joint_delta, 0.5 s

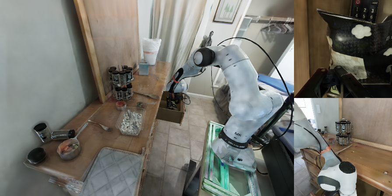R joints -39 52 -5 -104 9 157 22, 443 -434 84, 0 0 -100, 95 32 0, 57. Camera 238 599 817, 37 -75 -55, -88 -47 6

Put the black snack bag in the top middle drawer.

R507496495497497498505530
